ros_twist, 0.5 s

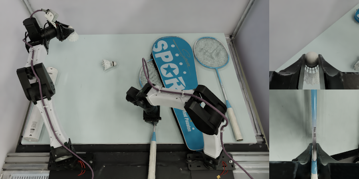R 178 -69 26, 13 -23 -96, -9 -97 22, 7. L 633 358 200, 71 -70 -9, -70 -71 -5, 23. Camera -183 3 947, 51 2 -86, 0 -100 -2

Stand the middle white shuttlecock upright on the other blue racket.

right_twist: {linear: {x: 0.110, y: -0.039, z: 0.001}, angular: {x: 0.01, y: 0.02, z: -0.21}}
right_gripper: {position: 0.000}
left_twist: {linear: {x: 0.000, y: 0.000, z: 0.000}, angular: {x: 0.00, y: 0.00, z: 0.00}}
left_gripper: {position: 0.012}
